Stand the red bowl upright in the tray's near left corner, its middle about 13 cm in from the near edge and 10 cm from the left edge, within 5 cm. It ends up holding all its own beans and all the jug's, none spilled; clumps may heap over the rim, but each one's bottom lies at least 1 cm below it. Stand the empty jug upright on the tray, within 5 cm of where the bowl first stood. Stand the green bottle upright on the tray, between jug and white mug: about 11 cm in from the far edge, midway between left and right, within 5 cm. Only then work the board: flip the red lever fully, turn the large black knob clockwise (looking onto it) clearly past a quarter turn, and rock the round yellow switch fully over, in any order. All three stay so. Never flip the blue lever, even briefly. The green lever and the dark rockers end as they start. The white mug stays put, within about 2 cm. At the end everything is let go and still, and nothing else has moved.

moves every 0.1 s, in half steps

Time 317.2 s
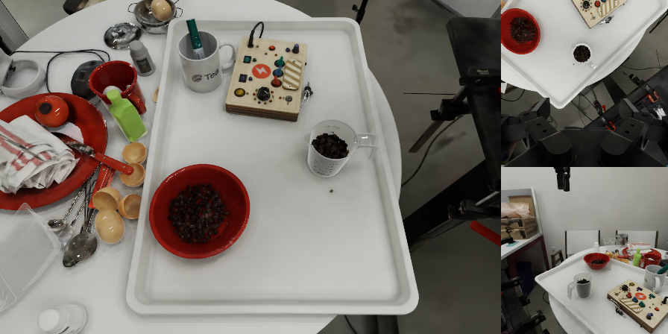C564 R547537314503600498572499570085

R491508501498496499500
R483516500497492501500
R458536500495480502494
R441552500492472504494
R415576502487460502488
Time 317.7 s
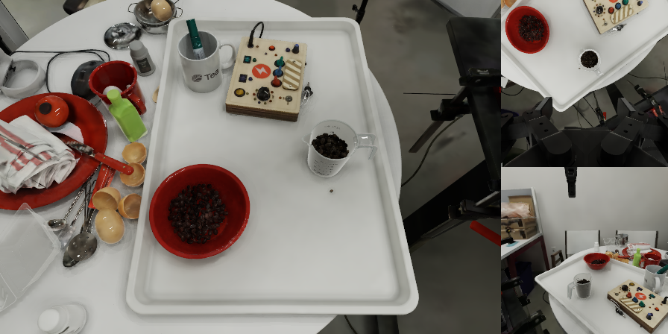C564 R538543315502600494562503578079

R402588501485454501493
R392598500484450503488
R390596499486450504493
R390596499484448503487
R390596499484448503493
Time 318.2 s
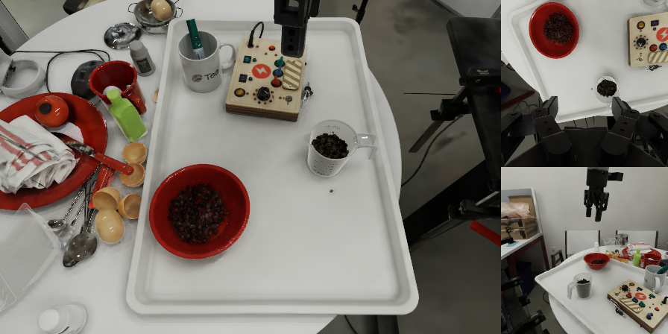C564 R514564316504599484527515595063

R392596500483448505487
R389596501483448505493
R389596501484448503487
R390598499484448503493
R397602498483446505482
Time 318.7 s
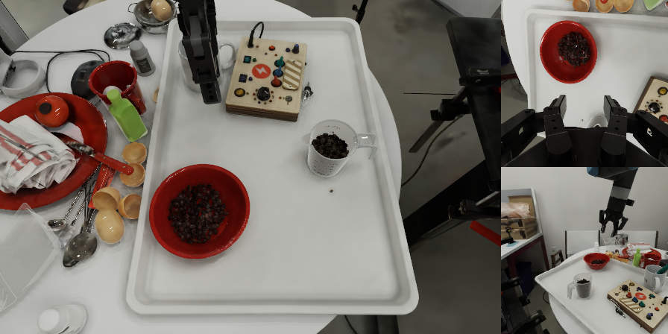C564 R488586317509596474487527595046

R402606495483442505488
R417616488486452504489
R430624482489462502500
R461620473493480502500
R480610472496492501500
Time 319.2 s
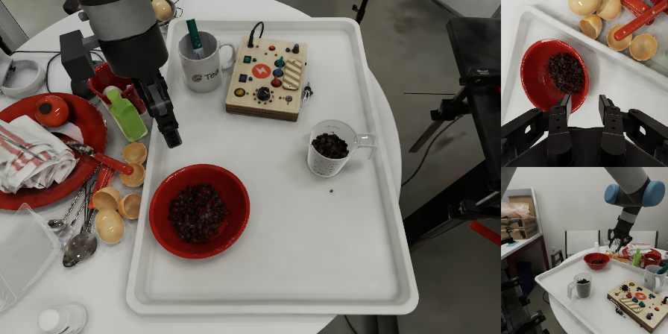C564 R472611314514594469458534584035

R500580475
R505556480
R508526488
R507514492
R506506496
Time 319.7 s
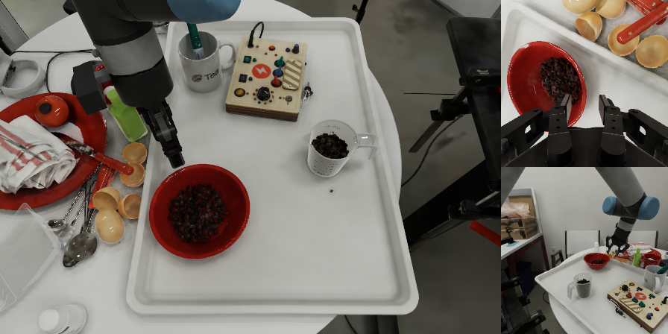C564 R472620311514594469459534584035

R506506496
R506506496
R503504497
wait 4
R503510497
R505520493
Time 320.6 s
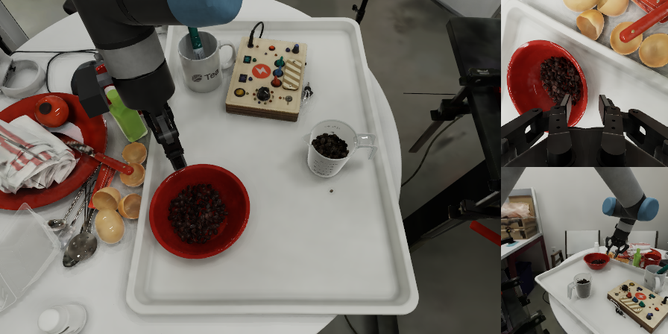C564 R473621311515594469459535584035

R508542488
R510558484
R509554486
R506540489
R502518494501498498484
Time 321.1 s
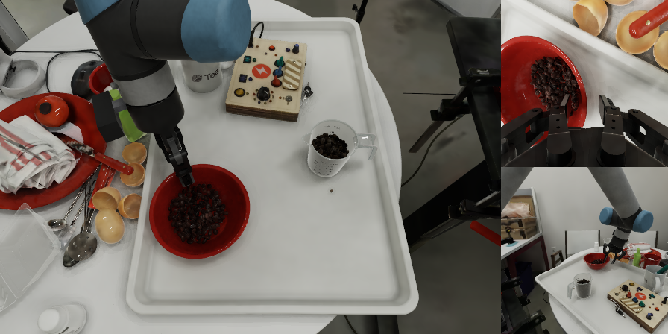C564 R474631308515594469459535584035

R501508496501500498484
R500500500502500501465
R499500502501500503479
R499498502499498502482
R497496501
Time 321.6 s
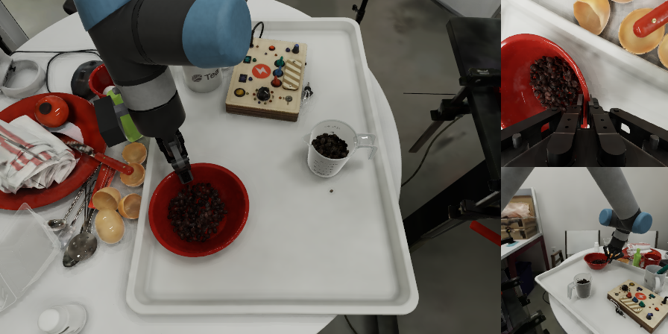C564 R475632307516594469458535584004

hold
R497498503
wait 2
R501488503
R504476501
R504468499
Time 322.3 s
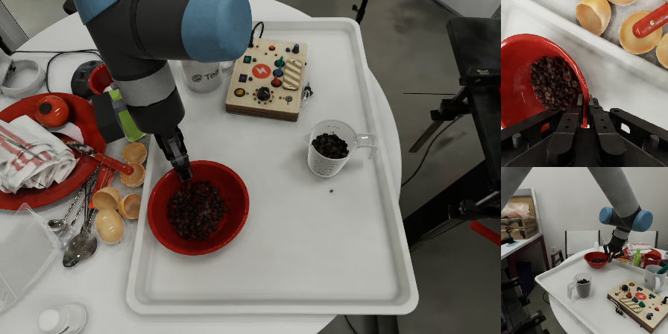C564 R475629308515594469458535584004

R506468500
R504480499
R504492499
hold
hold
R510500497
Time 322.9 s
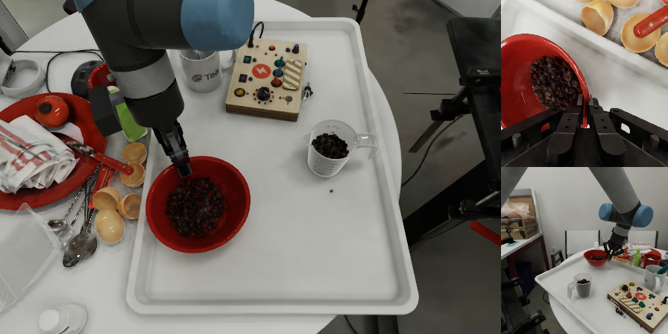C564 R475626308515594469458535584004

R519500494
R543500487
R559500483
R587500476
R601498472
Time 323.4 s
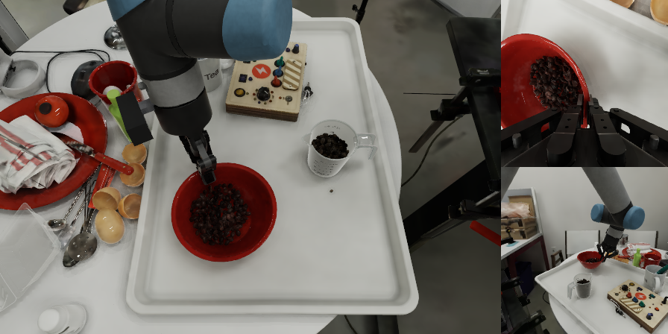C564 R488626304516594469458535584004

R615498469
R613498468
R615500469
R613500468
R603502473
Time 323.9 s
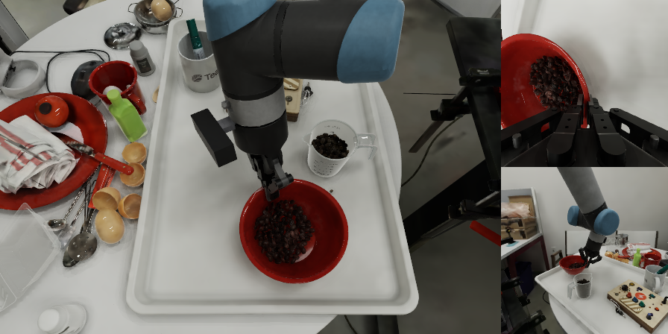C564 R514626296515594469458535584004

R592504475
R567516483
R551524486
R525528494
R514526496
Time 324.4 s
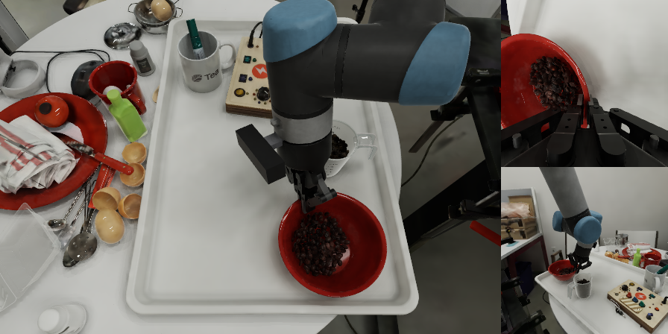C564 R526630293515594469458535584004

R504518499
R504510499
R503504499
R502502501
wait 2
R501502498501500498526
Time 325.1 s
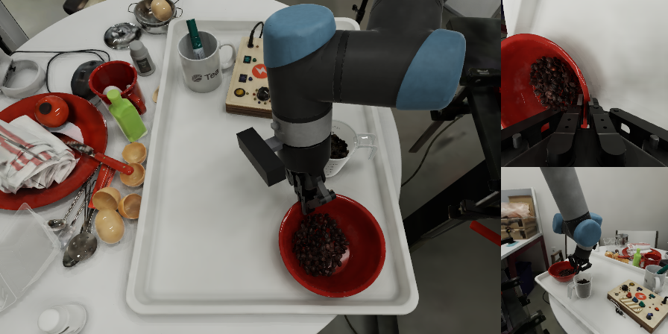C564 R527632293515594469458535584004

R500502500501502498526
R500500500500500500526
R500500500500500500515
hold
hold
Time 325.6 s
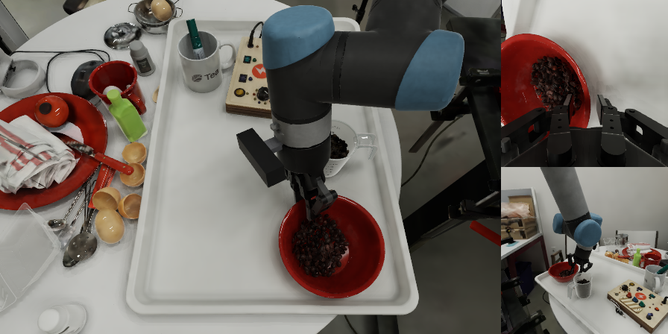C564 R527632293516594469459535584029

hold
hold
R499488504
R495478507
R493448514
R489428519
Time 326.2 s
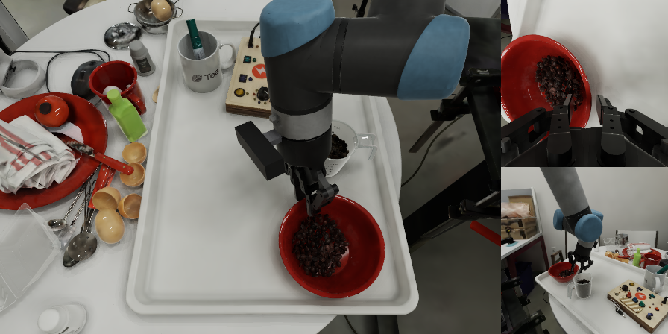C564 R526626294516594469459535584029

R501408528503504503500
R513408534507508505500
R551438554519526513508
R577470570528544518508
R601498580534554523520
